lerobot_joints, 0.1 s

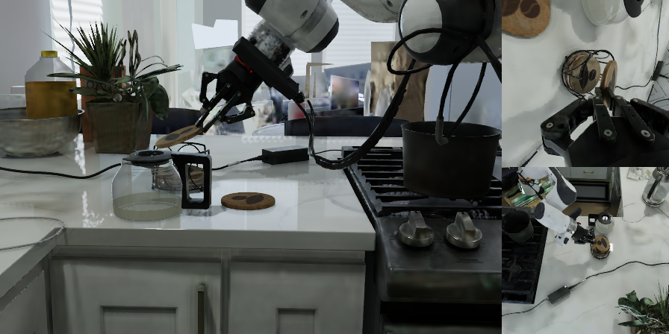R joints -8 52 -5 -49 44 114 7, 861 -29 128, 37 52 -77, 39 66 64, 10. Camera -112 653 295, 75 -62 -21, -64 -77 1
{"j1.pos": -8.4, "j2.pos": 51.6, "j3.pos": -5.3, "j4.pos": -48.9, "j5.pos": 44.3, "j6.pos": 113.6, "j7.pos": 6.8, "grip.pos": 12}

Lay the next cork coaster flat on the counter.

{"j1.pos": -8.2, "j2.pos": 49.1, "j3.pos": -6.2, "j4.pos": -49.3, "j5.pos": 42.8, "j6.pos": 111.2, "j7.pos": 8.5, "grip.pos": 1}
